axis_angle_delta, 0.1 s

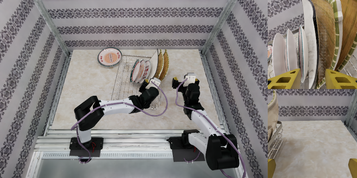R 349 -301 187, 97 -8 -25, -7 -100 2, 93. L 328 -86 181, 93 -22 -30, -32 -89 -33, 28. Camera -159 6 956, 50 1 -87, 0 -100 -1

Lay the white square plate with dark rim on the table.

right position: 0.0 0.0 0.0; rotation: 0.18 -0.98 -0.13 0.1; gripper: 9.3
left position: 0.3 -0.1 -0.3; rotation: 0.88 0.36 -0.30 0.7; gripper: 2.8
